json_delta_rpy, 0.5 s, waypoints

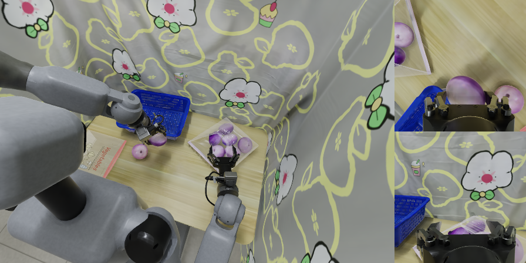R 419 -309 176, 92 29 -26, 31 -95 0, 88. L 364 -26 157, 20 -11 -97, -70 68 -22, 70. Camera -10 -332 942, 51 16 -85, 31 -95 0

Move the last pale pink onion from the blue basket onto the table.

{"left": {"position": {"x": -13.0, "y": -5.1, "z": -66.3}, "rotation": {"roll": 0.3, "pitch": 0.6, "yaw": -1.1}, "grip": 0.50}}
